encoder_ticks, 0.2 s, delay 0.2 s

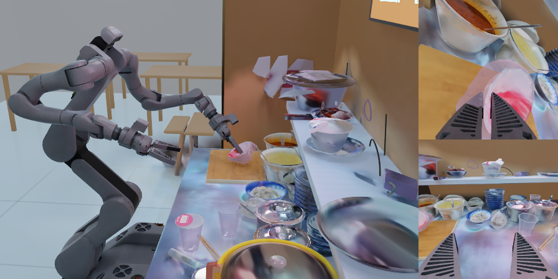R joints -127 4 7 -163 6 -17 7, 343 -244 216, 93 3 -36, 2 -100 -4, 119. L joints 46 33 0 -100 -85 57 22, 598 195 65, 62 -43 -66, 1 -83 55, 16. Camera 656 -1757 849, -11 93 -34, 99 11 0
602,2089,2131,192,2116,1853,2123,119,2571,2427,2046,910,1080,2697,2296,16

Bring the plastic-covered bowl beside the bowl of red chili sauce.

602,2089,2131,192,2116,1853,2123,119,2580,2433,2052,918,1096,2686,2263,0
